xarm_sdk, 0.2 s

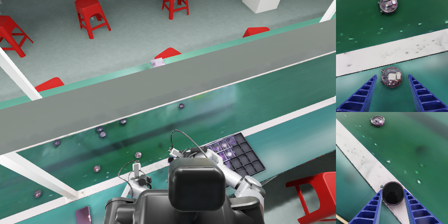R 395 28 23, 27 67 -70, 93 -37 0, 41. L 276 214 36, 50 7 -87, 14 -99 0, 61. Camera -83 49 1292, 56 0 -83, -1 -100 0
right.set_servo_cartesian([395.1, 27.8, 22.7, -179.7, -45.8, 67.8])
right.set_gripper_position(340)
left.set_servo_cartesian([275.6, 214.3, 36.0, -180.0, -30.1, 8.3])
left.set_gripper_position(505)

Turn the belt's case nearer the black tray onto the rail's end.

right.set_servo_cartesian([395.1, 27.8, 22.7, -179.8, -45.9, 67.8])
right.set_gripper_position(271)
left.set_servo_cartesian([275.8, 214.3, 36.2, -180.0, -30.1, 8.2])
left.set_gripper_position(514)
